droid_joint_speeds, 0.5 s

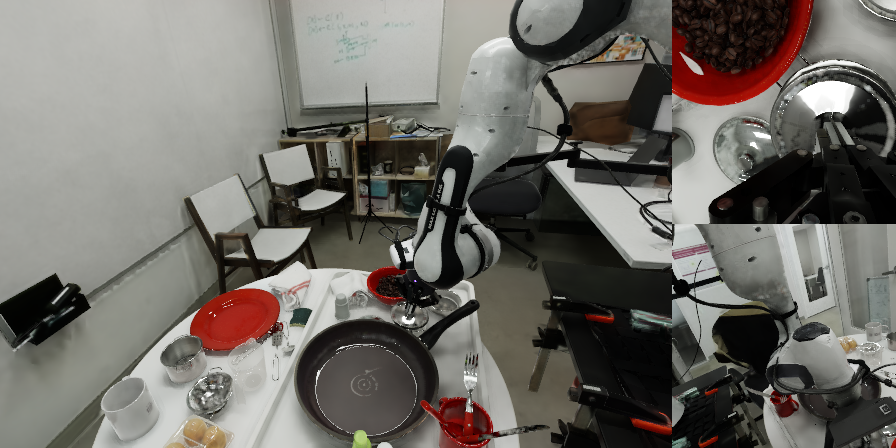R joints -31 54 6 -126 13 193 -111, 477 -239 71, 22 -8 -97, -91 33 -23, 2. Camera 415 448 669, 30 -84 -44, -95 -30 -8

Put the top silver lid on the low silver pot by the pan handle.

[0.00, 0.00, 0.00, 0.00, 0.00, 0.00, 0.00, 1.00]
